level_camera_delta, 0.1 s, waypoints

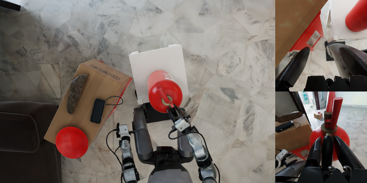R 126 950 -294, -56 39 73, 79 -1 61, 27. L -109 1228 -479, -8 86 51, 99 1 14, 78. Camera 1757, -3 97 -22, 100 3 0

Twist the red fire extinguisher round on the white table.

R504502501499501500473 L500500500
